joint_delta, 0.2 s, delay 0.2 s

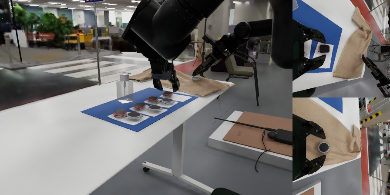R joints 15 -56 -9 -97 -59 39 -1, 461 -502 41, 68 2 -73, 0 -100 -3, 71. L joints -46 12 -66 -88 25 55 -21, 438 -162 31, 17 -61 -77, -96 -27 0, 51. Camera -59 667 306, 57 -76 -30, -80 -60 0

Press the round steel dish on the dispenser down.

R493508517519513484509470 L476556579400569608535451
